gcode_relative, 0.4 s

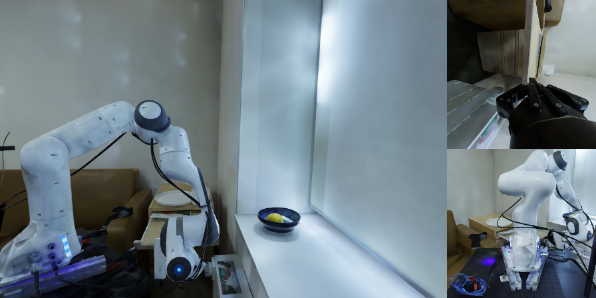R 406 -173 187, 67 66 -34, 25 23 94, 0. Camera -207 -845 719, 79 60 -13, 61 -80 0

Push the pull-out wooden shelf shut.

G91 G1 X4.7 Y5.3 Z-15.8 A1.7 B-1.6 C0.1 S0.0
